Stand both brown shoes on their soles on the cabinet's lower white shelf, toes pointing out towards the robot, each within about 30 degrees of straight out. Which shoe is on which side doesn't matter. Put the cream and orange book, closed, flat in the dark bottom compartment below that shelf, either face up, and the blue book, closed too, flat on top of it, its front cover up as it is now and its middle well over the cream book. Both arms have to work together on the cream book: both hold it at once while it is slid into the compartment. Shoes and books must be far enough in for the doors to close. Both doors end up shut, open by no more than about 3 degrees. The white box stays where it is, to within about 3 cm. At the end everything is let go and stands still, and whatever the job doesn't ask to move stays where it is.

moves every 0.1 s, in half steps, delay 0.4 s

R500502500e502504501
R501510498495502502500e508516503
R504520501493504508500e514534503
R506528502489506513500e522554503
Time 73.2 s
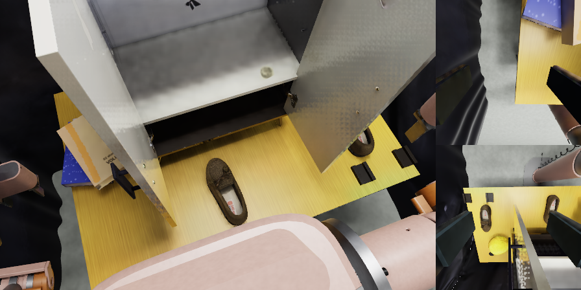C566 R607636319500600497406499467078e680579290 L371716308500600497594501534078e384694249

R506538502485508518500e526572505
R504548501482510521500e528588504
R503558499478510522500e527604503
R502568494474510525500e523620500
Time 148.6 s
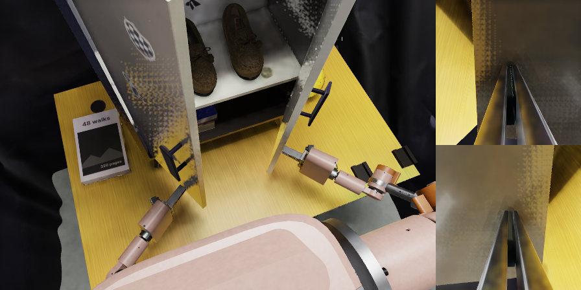C566 R551731354418510556509600495000e670678274 L481732323554510584505400509000e406709188

R464492549500510500500 L506492579501490498500
R472494543500510500500 L496494566500492500500
R478496539499508502500 L493494557500494500500
R484496535499506502500 L491496545500494500500
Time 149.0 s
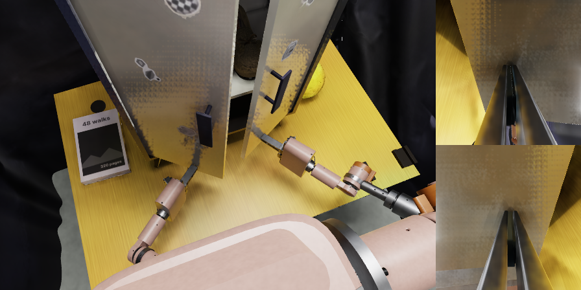C566 R540730363423509563507600495000e660688273 L487731338549510587505401509000e421711197

R487496531502506501500 L489496538
R490496528 L489496532501496498500
R491498526500504500500 L490498528
R491498525500506500500 L489500526500496500500
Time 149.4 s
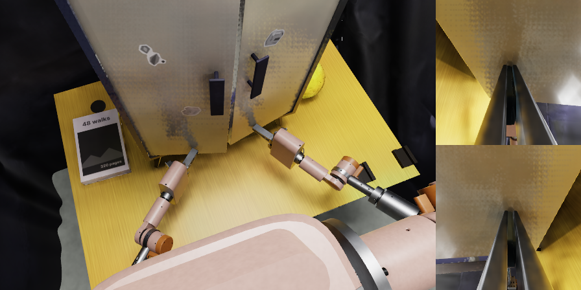C566 R534729372427508568506600494000e652694274 L486730352544510589504400509000e428711207

R491498525 L490498524
R495498515 L493498513
R500500500 L500500500
R500500500 L500500500
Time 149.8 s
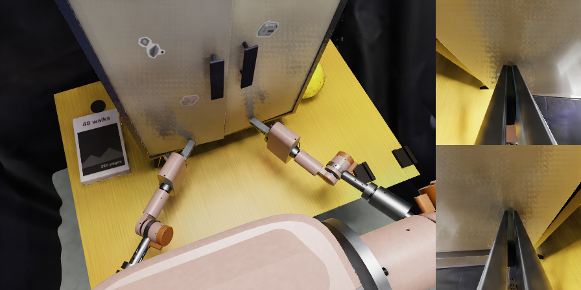C566 R533728376429508570506600494000e648697276 L484729357542509590504400508000e429711211

R504498495
R505498485
R504498489
R501500496
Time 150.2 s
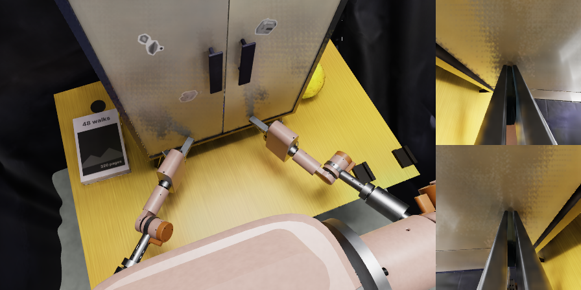C566 R533729377430508571506600495000e647698275 L484729359541509591504400508000e430710213

hold
hold
R516494484502500501514 L490496480500500500514
R533490467502500501514 L480492459500500500514
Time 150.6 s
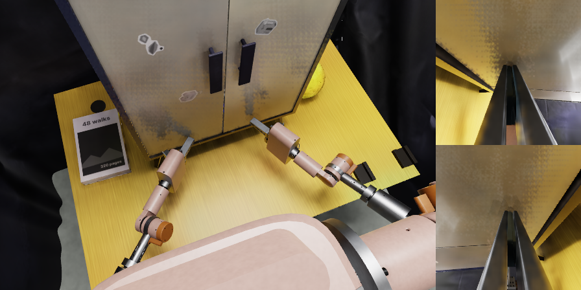C566 R533729376430508571506600494000e648697272 L484729359541509591504400508000e430710212

R545492456500500500523 L475490445500500500523
R548490453498500499516 L473490438500500500516
R549490451498500499521 L471488437500500500521
R549490451500500500516 L471488437500500500517
R545490456500500500518 L476490443500500500518
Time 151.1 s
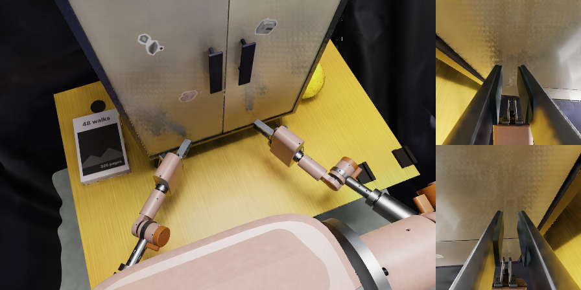C566 R537727372430507571505600495020e651695269 L481728355541509591503400508020e428711208

R542492459500500500513 L478492448500500500513
R523496476 L487496470
R509500493 L496498488
hold
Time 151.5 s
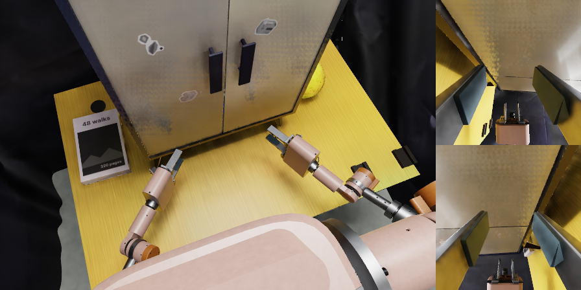C566 R548725361430508571505600495055e659688261 L474725341541508591503400508056e423711195

hold
hold
hold
hold
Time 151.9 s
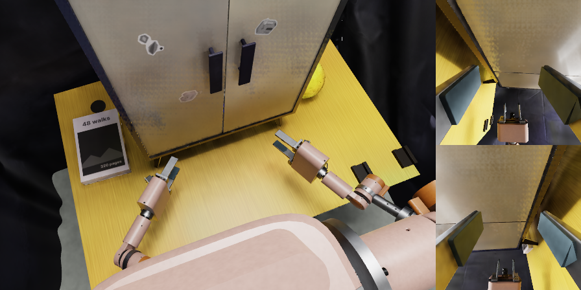C566 R551724358430508571506600494060e662685258 L473725337541509591503400508060e421710189

hold
hold
hold
hold
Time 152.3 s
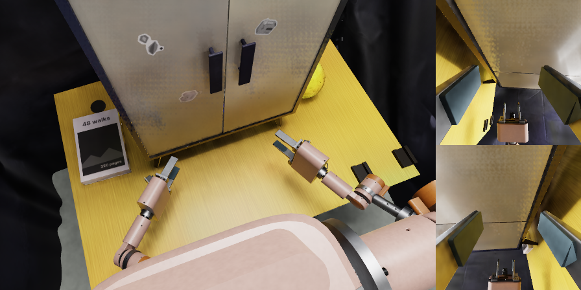C566 R551724358430508571506600494060e662685258 L473725337541509591503400508060e421710189

hold
hold
hold
hold
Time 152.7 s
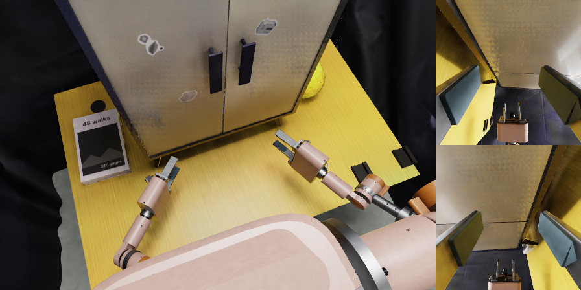C566 R551724358430508571506600494060e662685258 L473725337541509591503400508060e421710189

hold
hold
hold
hold
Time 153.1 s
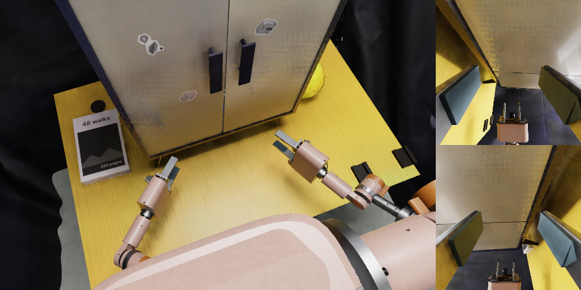C566 R551724358430508571506600494060e662685258 L473725337541509591503400508060e421710189

done
